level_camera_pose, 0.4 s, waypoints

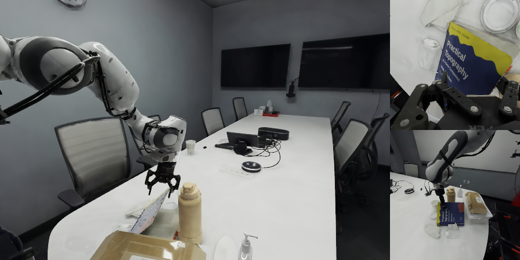R -160 484 714, -27 95 -13, 95 29 14, 80. Camera 638, 0 26 97, 100 1 0
R460621429473595487595529514080

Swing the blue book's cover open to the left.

R441609424490599492586513550054
